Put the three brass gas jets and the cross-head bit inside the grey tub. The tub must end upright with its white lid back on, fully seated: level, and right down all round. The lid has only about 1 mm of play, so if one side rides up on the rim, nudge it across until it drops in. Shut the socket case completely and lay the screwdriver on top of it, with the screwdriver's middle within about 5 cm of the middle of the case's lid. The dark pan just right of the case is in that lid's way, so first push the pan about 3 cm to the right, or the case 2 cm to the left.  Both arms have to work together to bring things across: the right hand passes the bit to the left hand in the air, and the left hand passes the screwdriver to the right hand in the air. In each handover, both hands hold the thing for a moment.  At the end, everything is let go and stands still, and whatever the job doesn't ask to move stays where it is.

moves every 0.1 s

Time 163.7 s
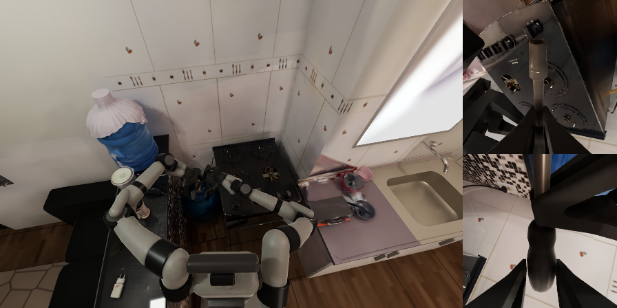C551 R458718404425529559465406502027e567701325 L454721388553585508418548530008e400658316

L500500500500500500518
L500500500500500500513
hold
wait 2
L494490499
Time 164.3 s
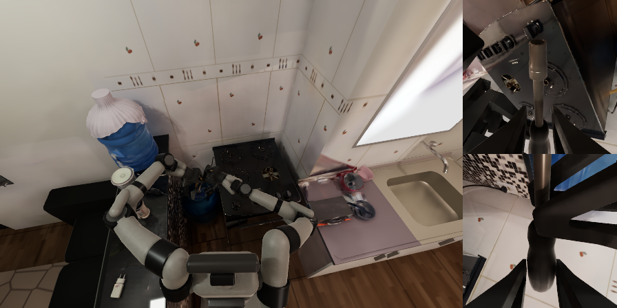C551 R458718404425529559465406502027e567701325 L454721388553585508418548530023e400658315

L487479498
L482468499500492500500
L482459503502483500500
L479460503502480502500
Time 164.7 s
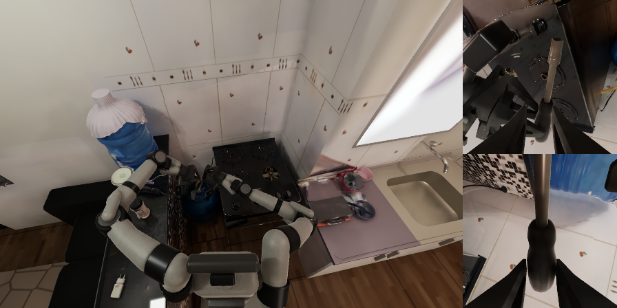C551 R458718404425529559465406502027e567701325 L450709385552584512415550518023e399651309

L478461504503479502500
L485474505503487501500
L492489504502496501500
L498499503
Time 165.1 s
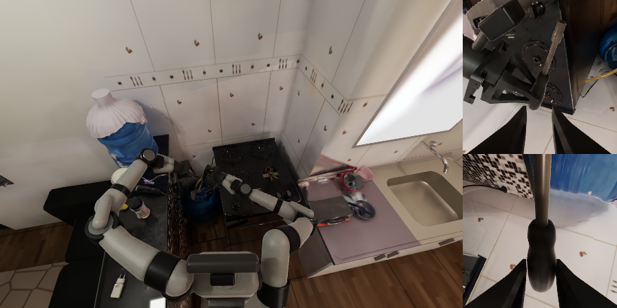C551 R458718404425529559465406502027e567701325 L446701386550584521413549507023e399644303

L499500503
L499501502
L499501502
L499500501
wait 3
R511509508498503498500e502500498
R542533527492510492500e509500494
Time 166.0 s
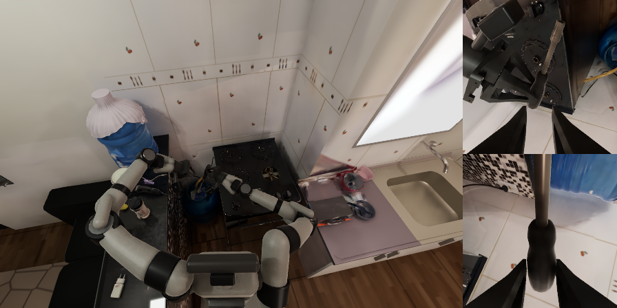C551 R460720406427531561464407504027e568701324 L446701386549584521413549507023e399644303

R590564548484521484500e517500487
R644592555476531477500e526498479
R600566528482520485500e518499484
R622567514479523485500e519497482
